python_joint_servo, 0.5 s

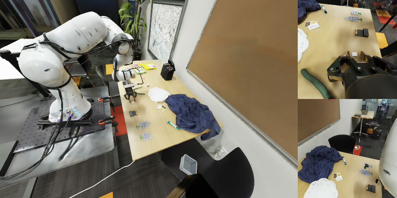R joints 14 65 21 -109 -73 112 -4, 399 127 14, 9 -74 -67, -99 -12 1, 49. Camera 250 -507 754, 33 61 -73, 92 -37 10
arm.servo_j([0.246, 1.133, 0.360, -1.896, -1.281, 1.956, -0.071])
arm.gripper.move(0.049)

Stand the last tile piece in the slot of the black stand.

arm.servo_j([0.245, 1.130, 0.361, -1.898, -1.280, 1.956, -0.071])
arm.gripper.move(0.010)
